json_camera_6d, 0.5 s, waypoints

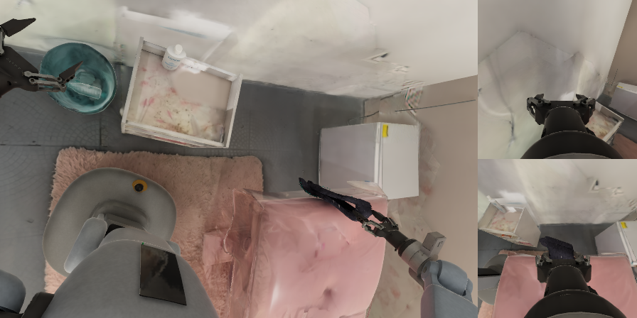R 439 185 913, -36 -45 81, 91 2 42, 79. L -357 -236 513, 46 -72 51, 68 66 31, 103. Camera 1025, 41 3 -91
{"right": {"position": [0.439, 0.185, 0.913], "rotation": [0.208, -0.892, -0.402, 0.908, 0.023, 0.418], "gripper": 0.079}, "left": {"position": [-0.357, -0.236, 0.513], "rotation": [0.564, -0.201, -0.801, 0.682, 0.660, 0.315], "gripper": 0.103}}

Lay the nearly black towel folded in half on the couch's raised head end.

{"right": {"position": [0.427, 0.295, 0.940], "rotation": [0.195, -0.913, -0.358, 0.908, 0.029, 0.419], "gripper": 0.040}, "left": {"position": [-0.357, -0.236, 0.513], "rotation": [0.564, -0.201, -0.801, 0.682, 0.660, 0.315], "gripper": 0.103}}
